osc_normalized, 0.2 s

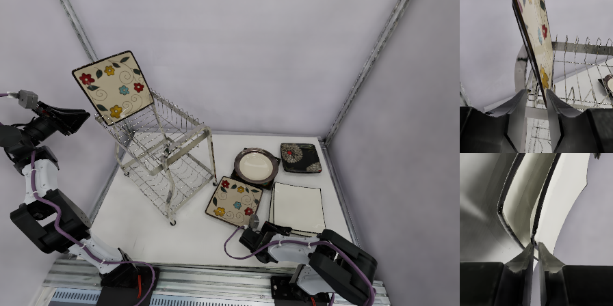R 200 -280 40, 75 -45 -49, 45 -20 87, 6. L 414 476 428, 85 -51 16, -52 -86 3, 26. Camera -99 -57 874, 64 3 -77, 6 -100 1

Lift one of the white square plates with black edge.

[0.000, 0.000, 0.000, 0.000, 0.000, 0.000, 1.00, -0.004, -0.006, 0.008, 0.005, -0.003, 0.001, 0.44]
